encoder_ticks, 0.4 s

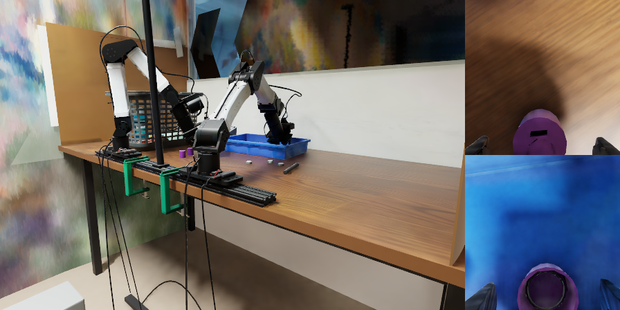R joints 13 143 113 -29 10 16, 589 -139 24, 54 -5 -84, -7 -100 1, 54. L joints -36 85 35 -14 0 -1, 248 70 42, 35 -26 -90, -59 -81 0, 52. Camera -519 -792 242, 74 64 -20, 66 -75 0
2200,3680,3335,1722,2158,2227,54,1636,3018,2452,1884,2054,2040,52

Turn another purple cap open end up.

2199,3661,3429,1635,2158,2226,54,1642,3045,2455,1898,2059,2044,52
